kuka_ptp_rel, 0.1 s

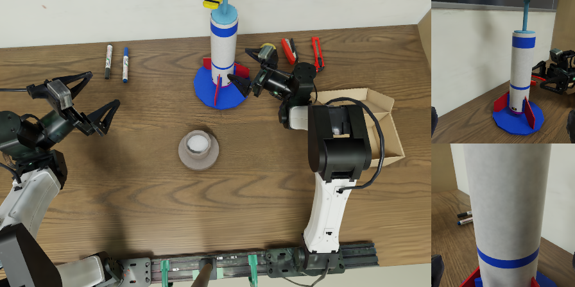R joints -1 131 69 63 -57 0, 534 -125 157, 57 82 1, 82 -57 0, 95. L joints 16 86 43 49 66 -5, 395 210 288, 66 -75 2, -75 -66 0, 93. Camera 54 -25 835, 34 -2 -94, -7 -100 0

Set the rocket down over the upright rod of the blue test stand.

END
